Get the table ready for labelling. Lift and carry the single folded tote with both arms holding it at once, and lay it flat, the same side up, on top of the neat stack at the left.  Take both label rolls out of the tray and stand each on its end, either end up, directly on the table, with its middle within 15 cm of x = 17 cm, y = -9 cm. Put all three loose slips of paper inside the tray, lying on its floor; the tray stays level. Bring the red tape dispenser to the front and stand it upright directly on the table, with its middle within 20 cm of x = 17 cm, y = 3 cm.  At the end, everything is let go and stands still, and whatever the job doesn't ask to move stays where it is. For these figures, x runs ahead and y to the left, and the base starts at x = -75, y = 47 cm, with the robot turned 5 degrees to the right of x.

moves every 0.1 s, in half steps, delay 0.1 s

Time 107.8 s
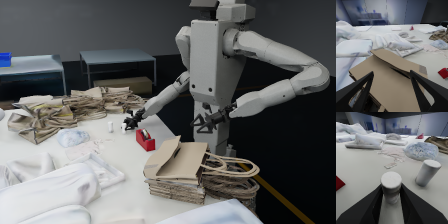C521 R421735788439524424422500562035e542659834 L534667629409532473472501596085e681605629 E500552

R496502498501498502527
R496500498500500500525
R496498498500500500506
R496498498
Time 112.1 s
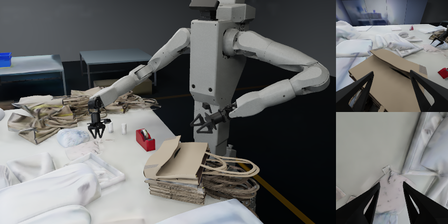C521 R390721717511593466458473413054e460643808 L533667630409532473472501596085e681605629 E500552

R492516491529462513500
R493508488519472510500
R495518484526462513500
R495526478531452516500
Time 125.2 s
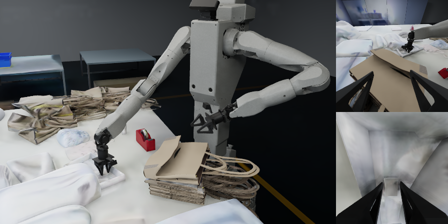C521 R413744647503600497426500432041e472647727 L534668629409532473471501596085e681605630 E500552

hold
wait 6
R498488501
R498474501
R496446508
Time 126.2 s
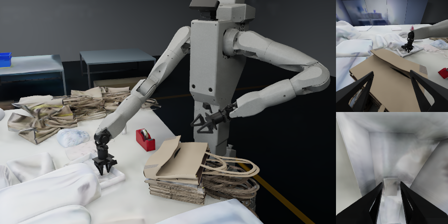C521 R413742646503600497427500432041e471647728 L534668629409532473471501596085e681605630 E500552

R489432522
R473444563500506503500
R465470600501510502500
R461500642504512499500
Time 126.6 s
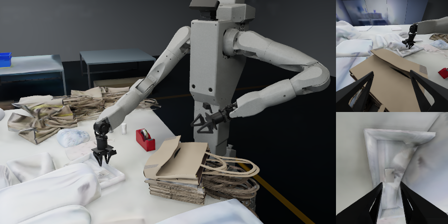C521 R412728647502600494427497432041e467649740 L534668629409532472471501596085e681605630 E500552

R457512658504514499500
R460510658504514499500
R461506652504512499500
R463502645503510500506
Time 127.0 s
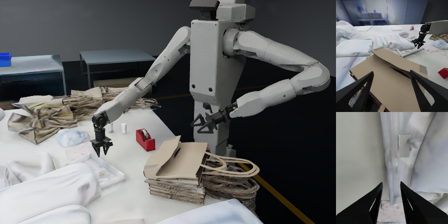C521 R404728674502600496422499438041e463653764 L534668629409532472471501596085e681605630 E500552

R463500645503512500506
R465502648504512499505
R464504650506512501500
R464504647504510502507
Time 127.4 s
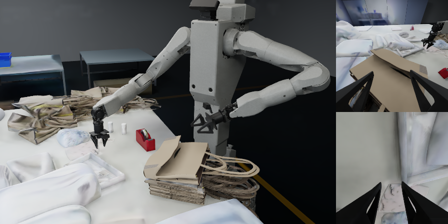C521 R397727703502600496417500445048e462651788 L534668629409532472471501596085e681605630 E500552

R467502644503510500506
R467500644503510500500
R467500647504510499500
R469500646504510499500
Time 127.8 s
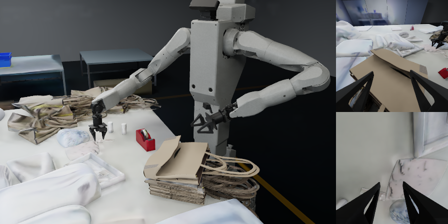C521 R390727729502600496413499451053e462646806 L534668629409532472471501596085e681605630 E500552

R467500644504510499500
R470508632503508500500
R474516621503508500500
R488542581503506497500
